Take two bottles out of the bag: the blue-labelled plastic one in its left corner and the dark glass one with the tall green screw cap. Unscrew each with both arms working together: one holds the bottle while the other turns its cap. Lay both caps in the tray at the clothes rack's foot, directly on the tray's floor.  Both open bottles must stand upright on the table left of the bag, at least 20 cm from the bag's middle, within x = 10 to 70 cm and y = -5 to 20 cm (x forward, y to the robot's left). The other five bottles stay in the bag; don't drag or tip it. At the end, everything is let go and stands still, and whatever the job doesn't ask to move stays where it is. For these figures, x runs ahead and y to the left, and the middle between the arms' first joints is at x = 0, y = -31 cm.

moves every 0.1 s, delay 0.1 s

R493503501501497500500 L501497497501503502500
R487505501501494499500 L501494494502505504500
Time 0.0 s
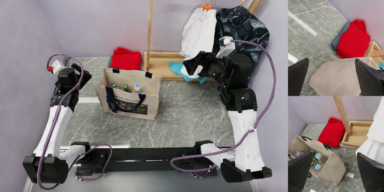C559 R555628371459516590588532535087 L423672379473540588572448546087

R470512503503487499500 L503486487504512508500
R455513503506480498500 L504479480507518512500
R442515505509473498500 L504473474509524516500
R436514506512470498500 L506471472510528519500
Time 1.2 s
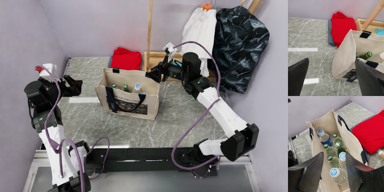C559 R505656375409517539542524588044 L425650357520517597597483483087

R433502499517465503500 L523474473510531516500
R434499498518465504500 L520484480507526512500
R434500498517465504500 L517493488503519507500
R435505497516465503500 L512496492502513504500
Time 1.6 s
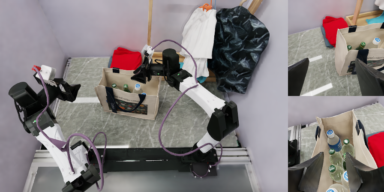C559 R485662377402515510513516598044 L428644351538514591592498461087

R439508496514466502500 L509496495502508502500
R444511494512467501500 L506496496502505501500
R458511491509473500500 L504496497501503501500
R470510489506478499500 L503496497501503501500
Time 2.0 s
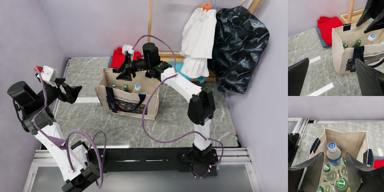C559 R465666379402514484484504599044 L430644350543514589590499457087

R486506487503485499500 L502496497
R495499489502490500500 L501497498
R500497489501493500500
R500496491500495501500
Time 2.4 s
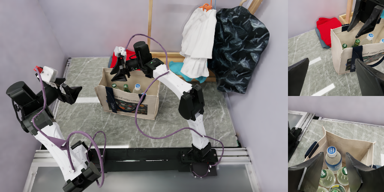C559 R462669378405516475475503597044 L431643349545513588589501455087

R500495493500495501500
R499495493500496501500
R499495494501496501500
R499498496
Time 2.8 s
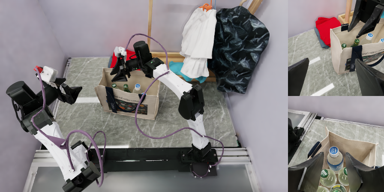C559 R462667376405515472472502596044 L431643349545514588589500454087

R499501497
R499503499
R499504501
R500502501
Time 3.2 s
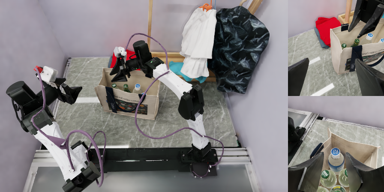C559 R462668376406515470470502595044 L431643349545514588589500454087

hold
R500498501
R500498501
R500498501
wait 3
R498503501500501499500
R496507501501502499500
R491517499501502497500
R487527498502503495500
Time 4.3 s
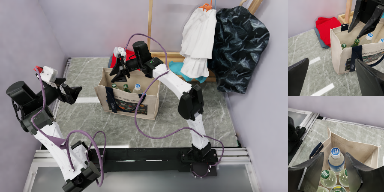C559 R461668375406515470470502595044 L431643349545514588589500454087

R484536497502502493500
R483544498501503492500
R485546499500503492500
R487544500500503493500
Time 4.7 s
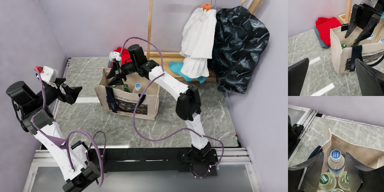C559 R456675373407520470470501595044 L431643349545514588589500454087

R488540501501503494500
R488537502502502495500
R487534502502502496500
R487532501502502497500
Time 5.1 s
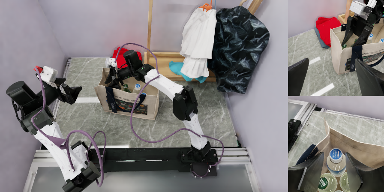C559 R452684371408524470470502595044 L431643349545514588589500455087

R488527501502502497500
R488521500
R491518500501502498500
R493515500500502499500
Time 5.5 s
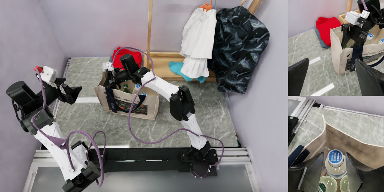C559 R449689370408526470470502595044 L431643349545514588589501455087

R496510502
R497508502
R498509502
R499510502
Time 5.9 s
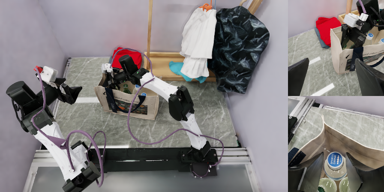C559 R448689370408526471470501595044 L431643349545514588589501455087

R499510502
R499510502
R500510501
R500509501
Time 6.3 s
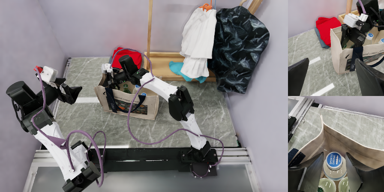C559 R448690370408526471471501596044 L431643349545514588589501455087

R500506500
hold
hold
hold
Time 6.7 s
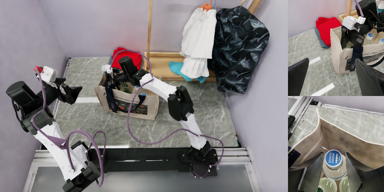C559 R448692371408527472472502596044 L431643349545514588589501455087

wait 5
R500498500
R500498500
R500497499500499500460
R501496499500499500460
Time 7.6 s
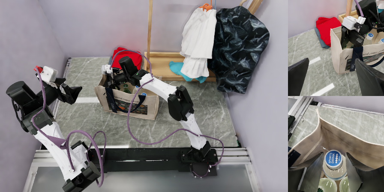C559 R448692371408527472472502596032 L431643349545514588589501455087

R501496499500499500468
R501496499500499500472
R501494499500500500472
R501493499500499500472
R502485500500499501490
R503477500499499502490
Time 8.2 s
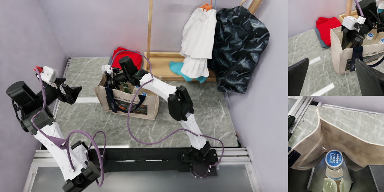C559 R448692370408527472472502596030 L431643349545514588589501455087

R506463501499500505490
R508450503499499508490
R512434504498499512490
R516419504498499515490
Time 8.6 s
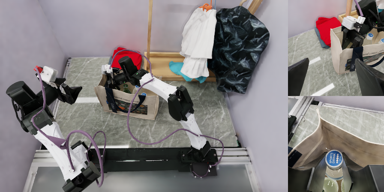C559 R449692370408528472472506596030 L431643349545514588589501455087

R522403505499498520490
R526388504501497524490
R529376501503496527490
R532368498506495528490
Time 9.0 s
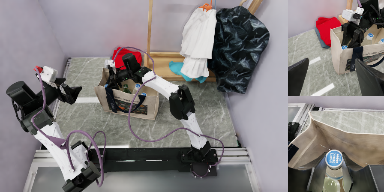C559 R452686375406521474477515596030 L431643349545514588589501455087

R533364495508495527490
R535360492509494526490
R535362487512499523490
R534364482514504521490
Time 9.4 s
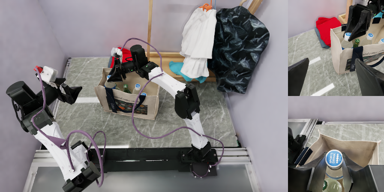C559 R457669379403509476478518596030 L431643349545514588589501455087

R536369477516514518490 L504500500501501500500
R538373476516524516490 L507500499501502500500
R541383478515533514490 L521502496503507500500
R541393481514538512490 L534506495503512500500
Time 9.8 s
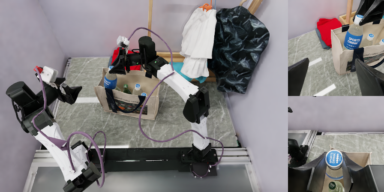C559 R466647376400505493493512599030 L432642349545512588589504454087

R541408478512541510490 L549511493504517500500
R542420475511542508490 L555513492504519500500
R550433470511544507490 L555513493505518500500
R557438467511545507490 L554512495506517500500
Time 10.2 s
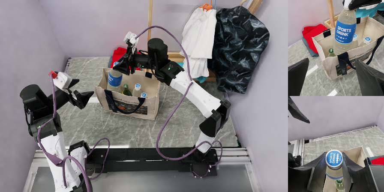C559 R473636367404510526527509596030 L450644344565508575575509434087

R563438466513546507490 L552511497506515500500
R567435467513546509490 L552511499506514501500
R569433470514547510490 L552510500507513501500
R571436472513549511490 L552510501508513501500
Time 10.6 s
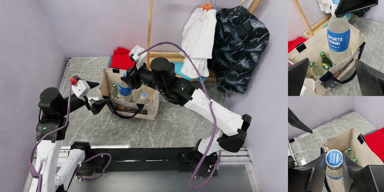C559 R485634351420517557558500582030 L469646338582504557556515418087

R568441479511546512490 L550511504508512501500
R565446485510543512490 L549512507508511502500
R556451498507535514490 L540511508507508502500
R549454504506527515490 L531508507507506502500
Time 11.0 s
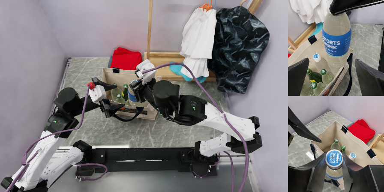C559 R496630341441515580579489560030 L485648336592502540539520410087

R539453508505519517490 L516505507506502501500
R532452507505514518490 L507504506505500500500
R527453504504510518490 L503504504503499500500
R524453503504507518490 L503507503
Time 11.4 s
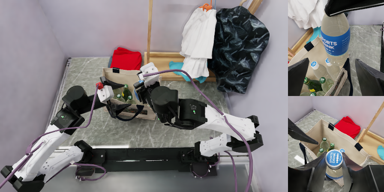C559 R500630343451513586585486550030 L488648337592500538537523410087

R522453502504506519490 L502508502
R521454502504505519490 L502509502
R520457501503505518490 L502508502
R515464501503503516490 L502505501
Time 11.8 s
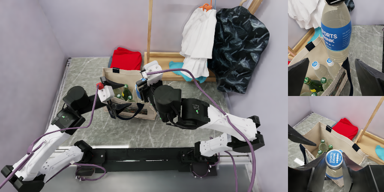C559 R504624343453509588588491547030 L488650338592501540538524411087

R506476501502502511490
R496491501501500506490
R489502501
R487507500
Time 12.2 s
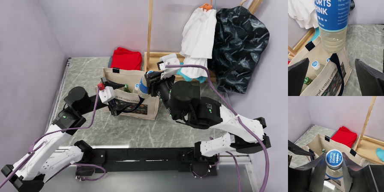C559 R509616344456502590590501544030 L489650338592501540538525411087

R487509500500497498490
R489509500500497497490
R492508500500498497490
R495507499500498497490
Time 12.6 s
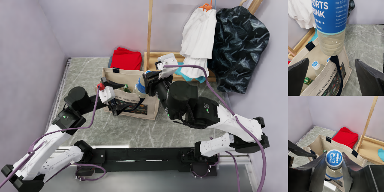C559 R506616344455502590590501544030 L489650338592501540538525411087

R497506500
R498505500
R500503500
hold
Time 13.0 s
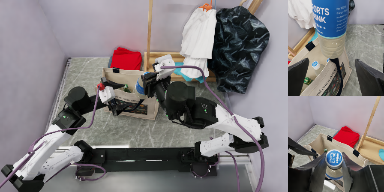C559 R505618344454503589589499546030 L489650338592501540538525411087

hold
R502499500
R502499500
hold
R502499500
R502499500
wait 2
L505500502
L510501505
L520501510
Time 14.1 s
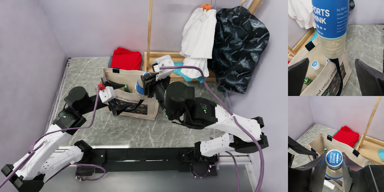C559 R505618344454503589589499546030 L490650338592502539537524410087

L528498515500499498500
L531494518501498497500
L530488518503498496500
L527481517504497495500
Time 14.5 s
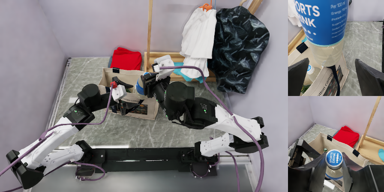C559 R505618344454503589589499546030 L500658343593508536534521408087

L525472515505497493500
L520466512506497492500
L516468510506498492500
L508471507505498493500
